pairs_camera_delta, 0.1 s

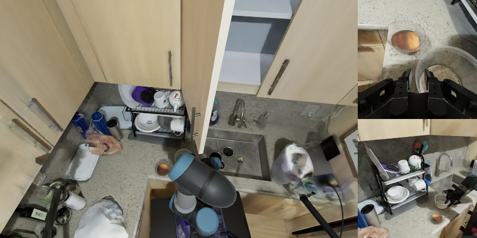R 27 328 1287, -66 24 71, 23 -84 50, 25. Camera 1300, 0 -60 -80

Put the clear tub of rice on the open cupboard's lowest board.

position x=+0 y=-1 z=+0 rotation rx=+0.7 ry=-1.6 rz=+1.2 grip=-25
